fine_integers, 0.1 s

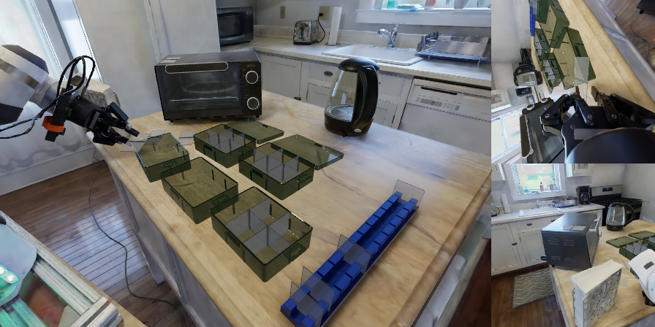R 401 79 55, 43 -67 -61, -32 51 -80, 36. Camera 9 -560 384, 71 45 -54, 52 -85 -4
40074,7933,5521,-7257,25062,-12380,3555

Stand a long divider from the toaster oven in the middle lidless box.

40118,7759,5434,-7247,25118,-12283,3592
